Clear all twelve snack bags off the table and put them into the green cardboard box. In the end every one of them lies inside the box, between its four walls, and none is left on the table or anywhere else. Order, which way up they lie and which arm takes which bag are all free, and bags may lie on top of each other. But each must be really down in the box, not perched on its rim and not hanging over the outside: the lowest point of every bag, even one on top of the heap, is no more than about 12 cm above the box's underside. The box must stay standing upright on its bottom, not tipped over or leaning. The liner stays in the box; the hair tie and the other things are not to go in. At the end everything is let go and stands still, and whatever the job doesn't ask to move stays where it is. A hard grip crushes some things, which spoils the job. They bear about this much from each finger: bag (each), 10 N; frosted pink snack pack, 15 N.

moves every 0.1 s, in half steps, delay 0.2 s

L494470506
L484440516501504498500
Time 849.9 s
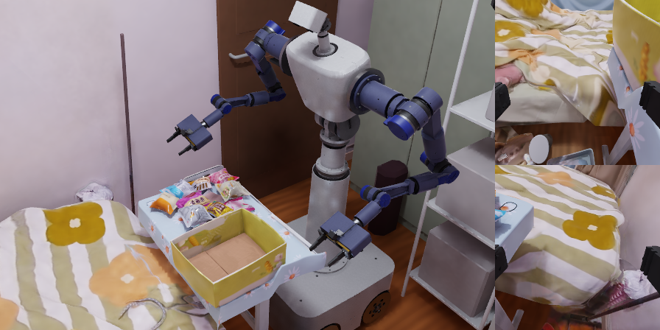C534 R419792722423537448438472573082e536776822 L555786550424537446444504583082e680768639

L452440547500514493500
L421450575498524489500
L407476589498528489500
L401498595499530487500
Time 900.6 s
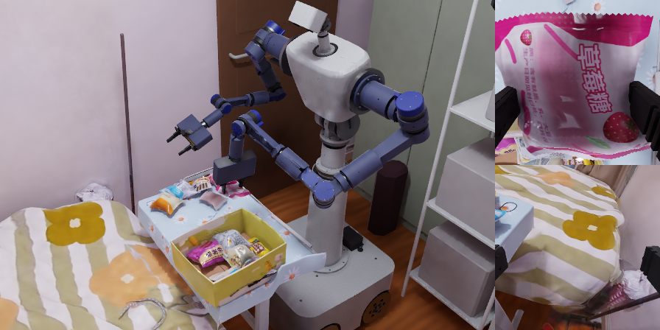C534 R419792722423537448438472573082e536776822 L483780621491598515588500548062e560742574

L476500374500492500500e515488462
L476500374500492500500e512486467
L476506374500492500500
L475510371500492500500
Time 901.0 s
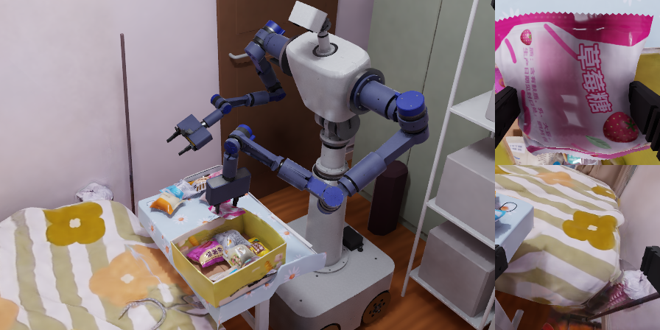C534 R419792722423537448438472573082e536776822 L477780591491598515585500553062e563738563

L480542386500492500500
L483570400500492500500
L491600434498494499500
L494618465498494499500
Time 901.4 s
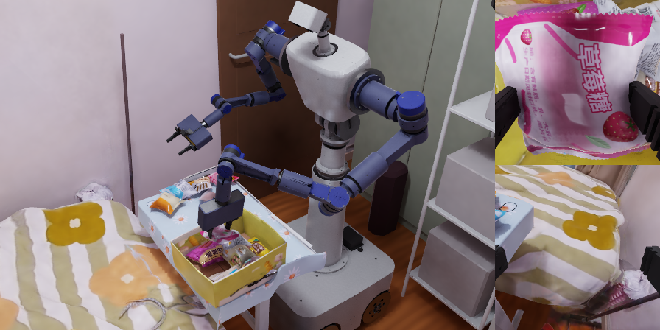C534 R419792722423537448438472573082e536776822 L473791568490598515582500557062e565737560

L500604486
L503588499
L502560501
L502538501
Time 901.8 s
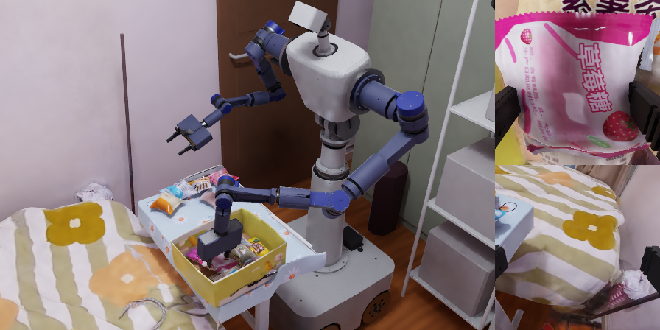C534 R419792722423537448438472573082e536776822 L472810564490598514581500559062e566741562

L500516500e499512512
L500506500e499508509
hold
hold
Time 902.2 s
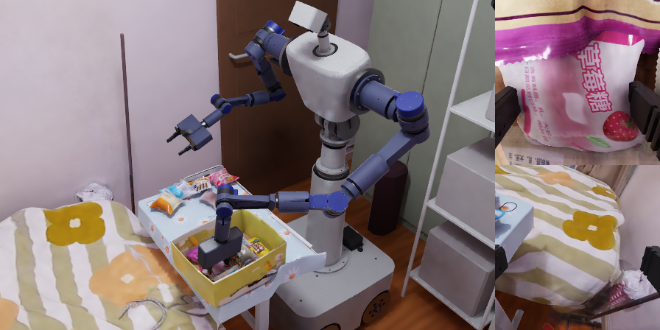C534 R419792722423537448438472573082e536776822 L473815564490598514581500559062e566744564

hold
hold
L500476500500500500520
L500454500500500500520
L497416508502498501510
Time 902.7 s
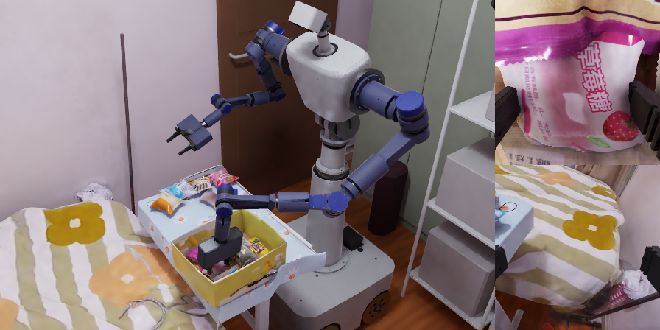C534 R419792722423537448438472573082e536776822 L473814565490599514581500558072e566743564

L497388515
L492392548501494503500
L490404580501490503500
L490440606501492503500
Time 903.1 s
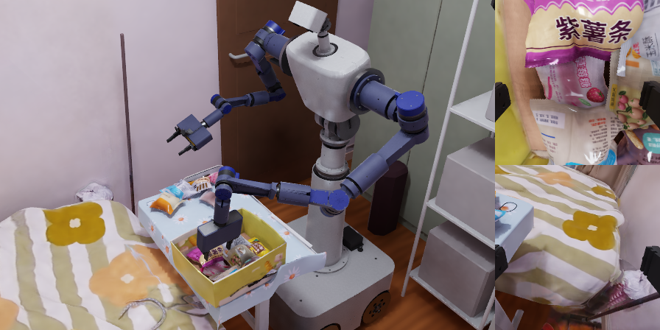C534 R419792722423537448438472573082e536776822 L472793569489598514579500562082e565740563

L487472621501490503500
L487490631503490502500e476526565
L487496628503490502500e477526571
L487500635503488502500
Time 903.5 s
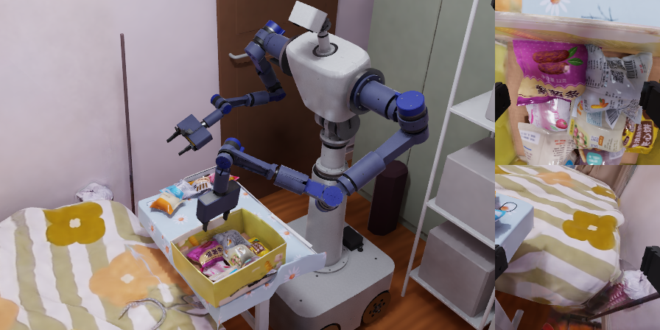C534 R419792722423537448438472573082e536776822 L469784598485598515573501569082e560741572

L487500635502488501500
L488498634502490501500
L486496633502490504500
L486498633502490504500
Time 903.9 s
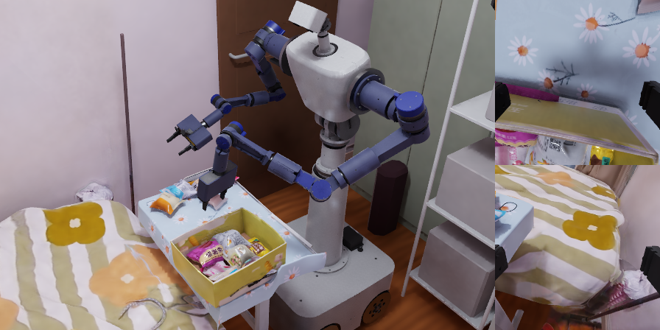C534 R419792722423537448438472573082e536776822 L466784626483597515566500575082e555744587

L488498634503490502500
L487512631502490501500
L488526626501490503500
L491562600502492501500
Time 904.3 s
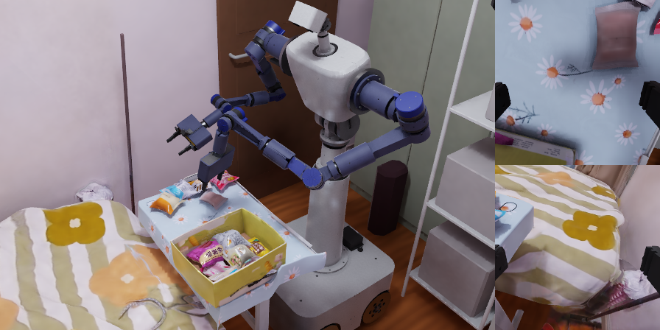C534 R419792722423537448438472573082e536776822 L464785650480597515560500580082e552744601

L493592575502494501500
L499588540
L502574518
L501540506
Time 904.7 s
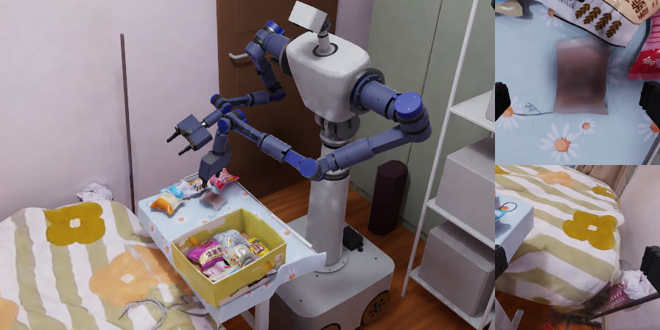C534 R419792722423537448438472573082e536776822 L462801667479597515556500583082e552746614

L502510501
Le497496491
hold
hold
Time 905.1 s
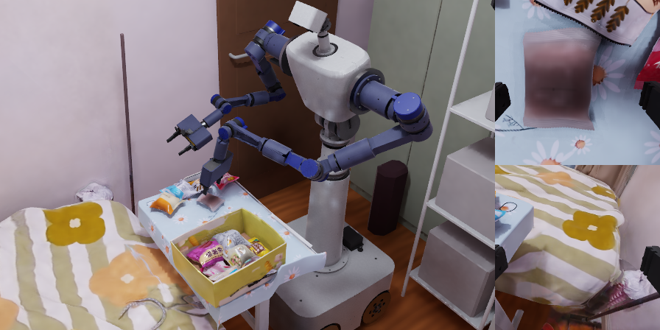C534 R419792722423537448438472573082e536776822 L462806668479597515556500583082e554748616

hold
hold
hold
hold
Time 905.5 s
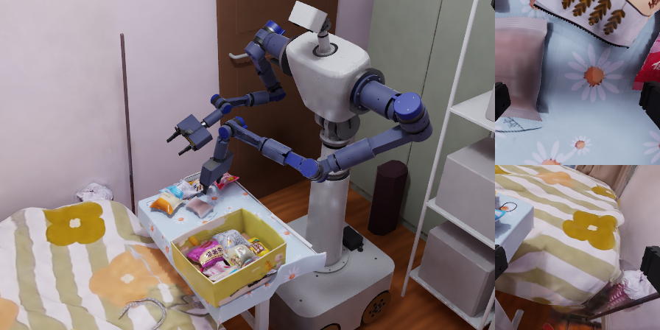C534 R419792722423537448438472573082e536776822 L462806667478597514556500583082e553747615

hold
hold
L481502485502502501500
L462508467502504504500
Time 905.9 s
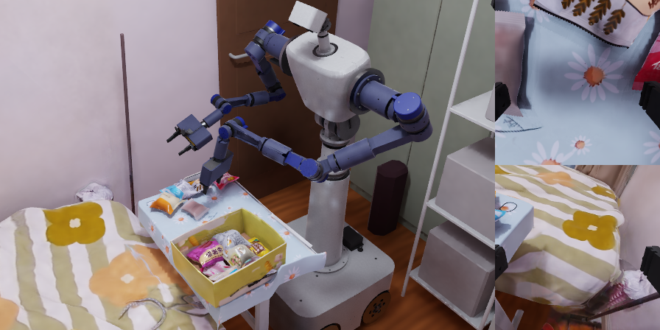C534 R419792722423537448438472573082e536776822 L462806668478597514556500583082e553746615

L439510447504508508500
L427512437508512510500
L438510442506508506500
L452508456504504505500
